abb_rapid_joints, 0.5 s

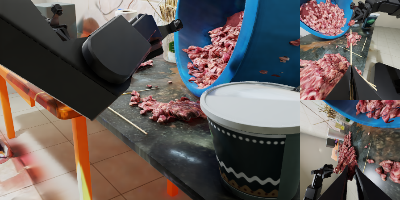R joints -48 17 53 -74 -103 -19 31, 578 28 169, 45 78 -43, 15 -54 -83, 16. L joints 27 -46 -22 65 37 -69 -6, 466 285 136, 39 -85 -35, -91 -42 0, 3. Camera 69 -748 389, 52 76 -38, 82 -57 0
T_ROB_R: MoveAbsJ [-48.1,16.5,53.2,-73.8,-103.2,-19.0,31.3], vmax, fine, tool0;
T_ROB_R: g_MoveTo 16.4;
T_ROB_L: MoveAbsJ [27.2,-46.4,-21.8,64.7,37.2,-68.7,-6.3], vmax, fine, tool0;
T_ROB_L: g_MoveTo 2.5;

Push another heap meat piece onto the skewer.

T_ROB_R: MoveAbsJ [-43.0,10.7,48.1,-68.5,-110.8,-8.4,32.8], vmax, fine, tool0;
T_ROB_R: g_MoveTo 2.1;
T_ROB_L: g_MoveTo 0.0;
